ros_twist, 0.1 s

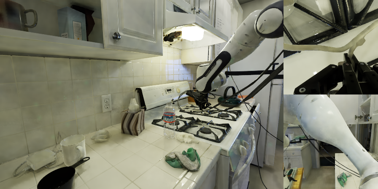R 476 -605 74, 3 -35 -94, 80 -55 23, 7. Camera 428 433 352, 46 -88 -16, -89 -46 -3

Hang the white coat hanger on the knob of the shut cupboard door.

twist: {linear: {x: -0.003, y: -0.007, z: -0.007}, angular: {x: 0.00, y: 0.00, z: 0.00}}
gripper: {position: 0.000}
